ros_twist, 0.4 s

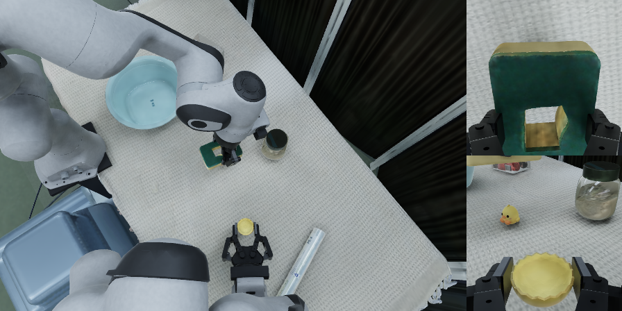R 328 -222 89, 43 83 -34, 89 -46 0, 44. L 370 -5 148, -21 2 -98, -11 -99 0, 54. Camera 255 -270 1039, 15 25 -96, 87 -49 1

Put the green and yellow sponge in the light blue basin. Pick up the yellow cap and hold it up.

right_twist: {linear: {x: 0.019, y: 0.065, z: 0.015}, angular: {x: -0.01, y: 0.00, z: 0.06}}
right_gripper: {position: 0.004}
left_twist: {linear: {x: -0.034, y: 0.116, z: 0.000}, angular: {x: -0.01, y: -0.01, z: -0.02}}
left_gripper: {position: 0.014}
